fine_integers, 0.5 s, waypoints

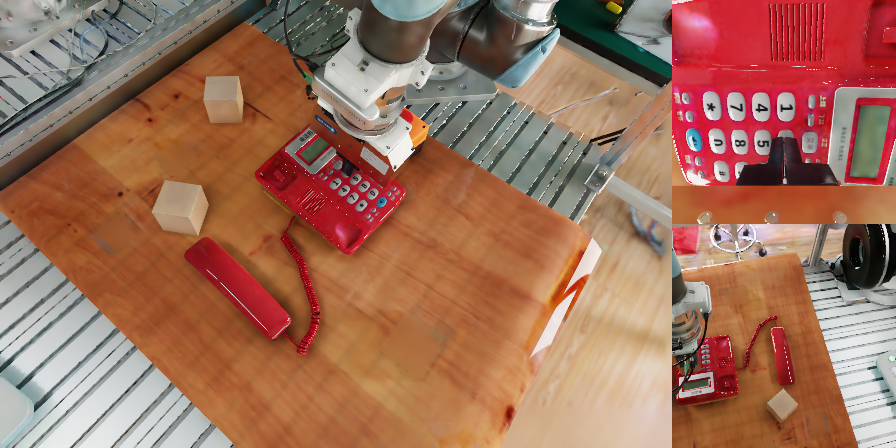R 364 60 60, 0 -15 -99, -2 -99 15, 0. Camera 731 300 653, -40 -28 -87, -62 78 3
36369,5965,5964,29866,-349,41,0

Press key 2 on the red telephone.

36274,5978,5469,29868,-352,-1,0
